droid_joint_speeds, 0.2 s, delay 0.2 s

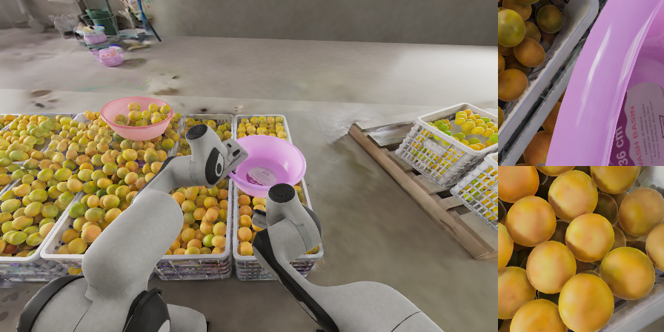R joints 5 -36 36 -142 14 111 100, 281 -37 365, 6 -11 -99, -41 -91 7, 70. L joints -5 -20 -7 -129 -20 126 2, 487 159 452, 25 -29 -92, 59 -71 38, 10. Camera -69 64 1083, 69 3 -72, 6 -100 1

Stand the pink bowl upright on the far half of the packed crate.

[0.00, 0.00, 0.00, 0.00, 0.00, 0.00, 0.00, 0.09, -0.05, 0.19, -0.16, 0.18, 0.05, 0.03, -0.22, 1.00]
